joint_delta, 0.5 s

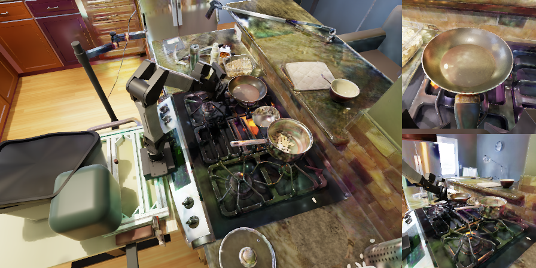R joints 36 92 49 8 24 15, 371 200 94, 84 11 -53, 14 -99 2, 49. Camera 60 -525 865, 16 56 -81, 96 -28 0

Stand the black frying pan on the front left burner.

R500500500503496500498
